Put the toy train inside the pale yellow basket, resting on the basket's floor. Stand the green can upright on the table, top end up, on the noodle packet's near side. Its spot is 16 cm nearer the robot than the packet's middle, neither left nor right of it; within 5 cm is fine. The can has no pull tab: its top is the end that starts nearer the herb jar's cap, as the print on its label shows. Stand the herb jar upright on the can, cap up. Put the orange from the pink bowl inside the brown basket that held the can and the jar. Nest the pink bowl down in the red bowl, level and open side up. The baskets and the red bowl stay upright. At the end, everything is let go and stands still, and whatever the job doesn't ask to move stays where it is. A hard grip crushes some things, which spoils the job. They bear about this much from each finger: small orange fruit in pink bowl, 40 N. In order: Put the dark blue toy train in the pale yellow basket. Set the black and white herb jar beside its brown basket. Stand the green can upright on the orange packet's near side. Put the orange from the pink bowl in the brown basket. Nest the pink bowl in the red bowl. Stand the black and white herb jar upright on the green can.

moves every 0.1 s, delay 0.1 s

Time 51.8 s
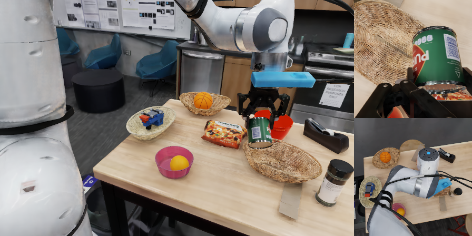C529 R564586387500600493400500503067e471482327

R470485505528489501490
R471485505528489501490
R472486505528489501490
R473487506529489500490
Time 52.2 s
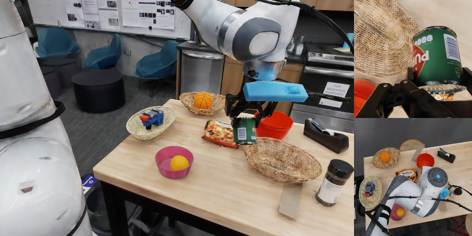C529 R554586388495598519400496493067e461479320

R473488508529490500490
R473489510529490500490
R473492512529490500490
R473495513530490499490
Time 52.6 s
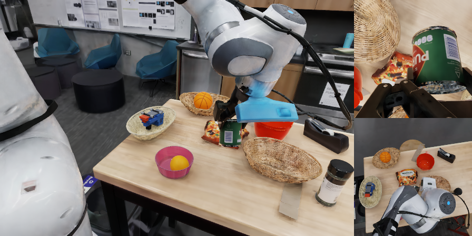C529 R544587389488590543402495484067e456478315

R476503513529490499490
R477510512528491499490
R485519511523493498490
R492525511519494497490
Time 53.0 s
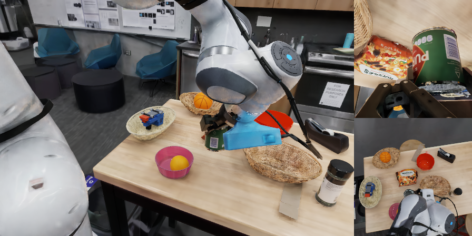C529 R534594391482576562403498475067e455478313

R501518511513496497490
R508518512509497496490
R514515512507498496490
R516514512506499495490
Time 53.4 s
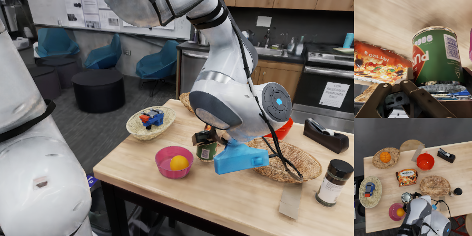C529 R530602391480571568404499472067e460478315

R517510511505499495490
R518508510504500495490
R518505510504500496490
R519502510504500496490
